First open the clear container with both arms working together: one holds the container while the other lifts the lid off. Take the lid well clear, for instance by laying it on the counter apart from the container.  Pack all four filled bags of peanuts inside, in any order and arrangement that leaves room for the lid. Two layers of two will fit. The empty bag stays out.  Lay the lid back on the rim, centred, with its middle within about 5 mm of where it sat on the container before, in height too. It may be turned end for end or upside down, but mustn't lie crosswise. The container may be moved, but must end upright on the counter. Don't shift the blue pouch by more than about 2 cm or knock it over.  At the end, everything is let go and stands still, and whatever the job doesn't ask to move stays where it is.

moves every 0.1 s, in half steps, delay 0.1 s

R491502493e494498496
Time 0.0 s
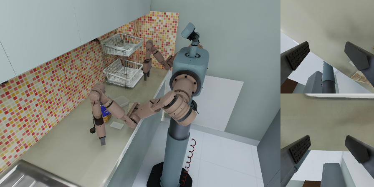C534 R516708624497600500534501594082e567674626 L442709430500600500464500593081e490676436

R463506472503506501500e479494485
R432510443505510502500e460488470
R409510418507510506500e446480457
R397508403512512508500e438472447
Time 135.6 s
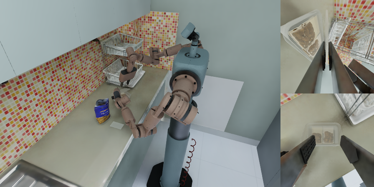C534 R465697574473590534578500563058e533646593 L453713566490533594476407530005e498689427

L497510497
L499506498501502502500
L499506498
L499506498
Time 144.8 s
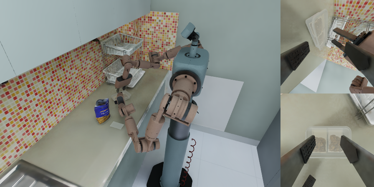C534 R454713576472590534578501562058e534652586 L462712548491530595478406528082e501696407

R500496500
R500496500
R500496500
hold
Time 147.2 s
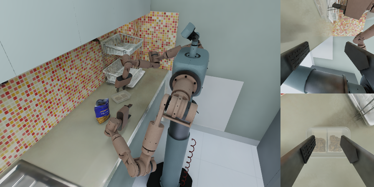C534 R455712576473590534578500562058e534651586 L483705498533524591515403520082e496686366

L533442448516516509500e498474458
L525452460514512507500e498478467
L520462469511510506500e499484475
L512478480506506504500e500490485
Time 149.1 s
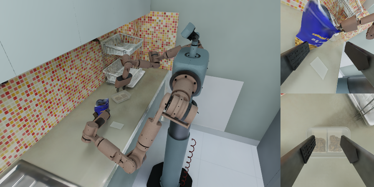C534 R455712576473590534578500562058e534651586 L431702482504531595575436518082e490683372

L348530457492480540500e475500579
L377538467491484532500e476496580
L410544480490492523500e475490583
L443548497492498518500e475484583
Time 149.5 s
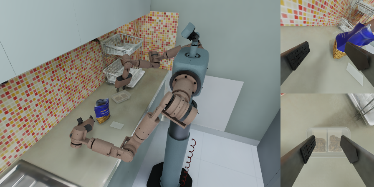C534 R455712576473590534578500562058e534651586 L402710473483536592587462531082e485683387

L471552514493504514500e481484576
L495546532496508510500e483480571
L516538545498510507500e487482565
L529532551500512504500e490482558
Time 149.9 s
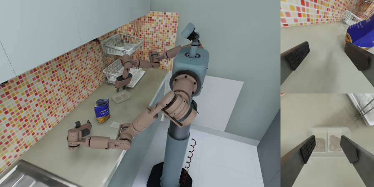C534 R455712576473590534578500562058e534651586 L396720475482539590591473530082e481680401

L531522550501514502500e489480547
L527512541503512501500e490482534
L517504526503506501500e495490519
L506502510e499498509
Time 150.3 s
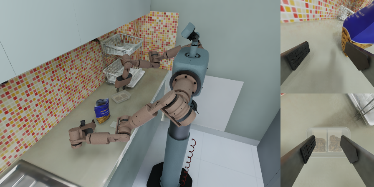C534 R455712576473590534578500562058e534651586 L402725484489539592594476522082e480677410

hold
hold
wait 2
L500500500500500500495
L500500500500500500495
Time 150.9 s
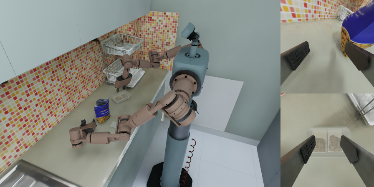C534 R455712576473590534578500562058e534651586 L403725485489538592595476521082e480677412

L500498500500500500495
L500500500500500500495
L500500500500500500495
L500500500500500500495
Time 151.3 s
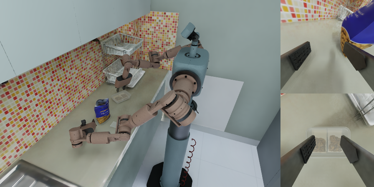C534 R455712576473590534578500562058e534651586 L403725485489538592595476521075e480677412

L500500500500500500495
L500500500500500500495
L500500500500500500495
L500500500500500500495
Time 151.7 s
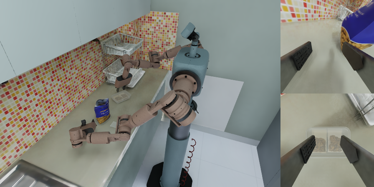C534 R455712576473590534578500562058e534651586 L403725485489538592595476521069e480677412

L500500500500500500495
L500500500500500500495
L500500500500500500495
L500500500500500500495
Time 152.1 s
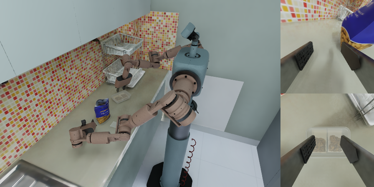C534 R455712576473590534578500562058e534651586 L403725485489538592595476521063e480677412

L500500500500500500495
L500500500500500500495
L500500500500500500495
L501500502500500500495
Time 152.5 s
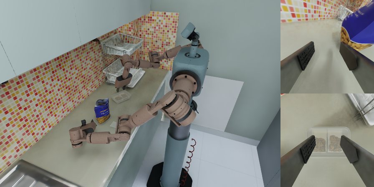C534 R455712576473590534578500562058e534651586 L403725485489538592595476521057e480677412

L500500500500500500495
L500500500500500500495
L500500500500500500495
L500500500500500500495
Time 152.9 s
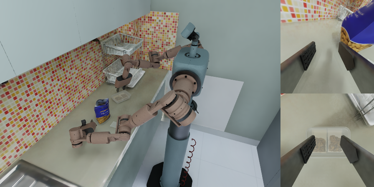C534 R455712576473590534578500562058e534651586 L403725485489538592595476521052e480677412

L500500500500500500495
L500500500500500500495
L500500500500500500495
L500500500500500500495
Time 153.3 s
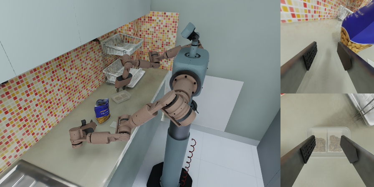C534 R455712576473590534578500562058e534651586 L403725485489538592595476521045e480677412

L500500500500500500495
L500500500500500500495
L500500500500500500495
L500500500500500500495
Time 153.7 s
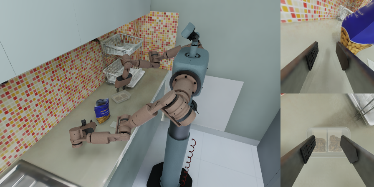C534 R455712576473590534578500562058e534651586 L403725485489538592595476521039e480677412

L500500500500500500495
L500500500500500500495
L500500500500500500495
L500500500500500500495
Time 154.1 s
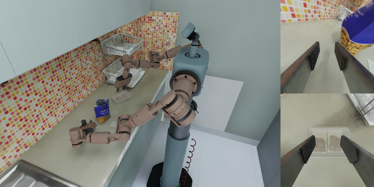C534 R455712576473590534578500562058e534651586 L403725485489538592595476521033e480677412

L500500500500500500495
L500500500500500500495
L500500500500500500495
L500500500500500500495
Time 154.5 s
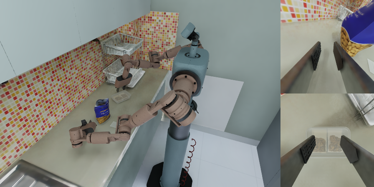C534 R455712576473590534578500562058e534651586 L403725485489538592595476521028e480677412

L500500500500500500495
L500500500500500500495
L500500500500500500495
L500500500500500500495
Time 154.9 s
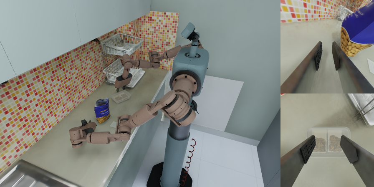C534 R455712576473590534578500562058e534651586 L403725485489538592595476521021e480677412

L506500509500500500495
L514504518500502500495
L519506521500502500495
L519504521502502499495
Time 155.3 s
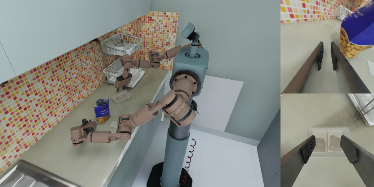C534 R455712576473590534578500562058e534651586 L404725487490538592595476521015e481678413

L519504521502502499495
L519504521500500500495
L511504513500500500495
L512504515502502499495
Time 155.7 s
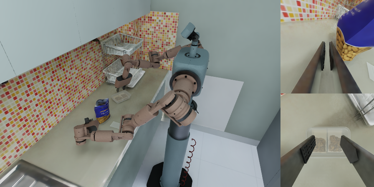C534 R455712576473590534578500562058e534651586 L408726491490537592595476520006e484680416

L512504515
L511502513
L511502513
L513502510
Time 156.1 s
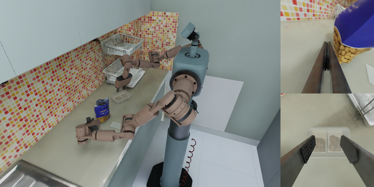C534 R455712576473590534578500562058e534651586 L410726494491537593595475519000e486681418

L512502508
L512502508
L511502506
L508502503
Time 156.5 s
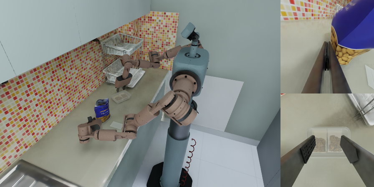C534 R455712576473590534578500562058e534651586 L412727495491537593595476519000e488683419

L508502503
L509500505e510512494
L509500505e512512491
L510502503
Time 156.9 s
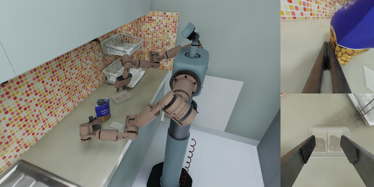C534 R455712576473590534578500562058e534651586 L413727496491537593595475519000e490684420

L509502501
L507502502
L506502504
L506500504
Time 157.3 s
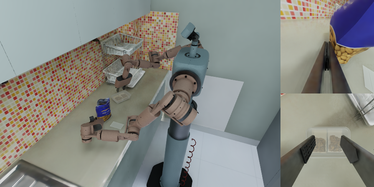C534 R455712576473590534578500562058e534651586 L414727497491537593595475519000e492685419

L505500502
L505500502
L505500502e506508489
L507502502e507510486
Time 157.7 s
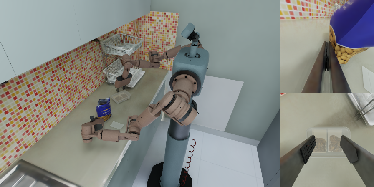C534 R455712576473590534578500562058e534651586 L416727497491537593595475519000e493686420

L506504500
L504502500
L503500503
L505500502
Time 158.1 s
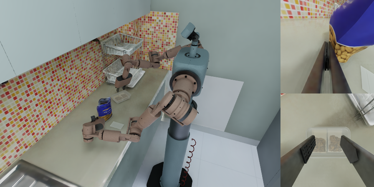C534 R455712576473590534578500562058e534651586 L417727498491537593595475519000e494687419

L505500502
L505500502
L503502501e504508488
L503502501e503506486
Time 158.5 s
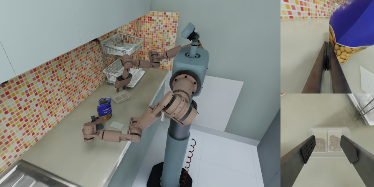C534 R455712576473590534578500562058e534651586 L417727498491537593595475519000e495688419

hold
hold
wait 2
L496494491
L491486482
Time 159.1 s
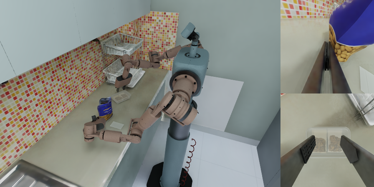C534 R455712576473590534578500562058e534651586 L418727498492537593595475519000e495688417

L489482478
L489482478
L489484478
L487484477
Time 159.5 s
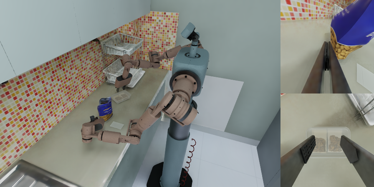C534 R455712576473590534578500562058e534651586 L416724494492537593595475519000e493688415

L490488485
L494484485
L500480483
L499478481
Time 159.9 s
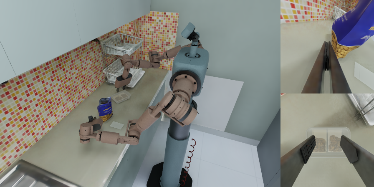C534 R455712576473590534578500562058e534651586 L415721491492537593595475519000e492687413

L499478481
L499478481e499504481
L501478480e499504481
L501480480
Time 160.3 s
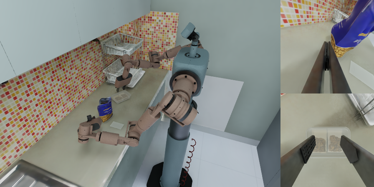C534 R455712576473590534578500562058e534651586 L414716487491537593595475519000e492688411

L499488487
L499496496
hold
hold
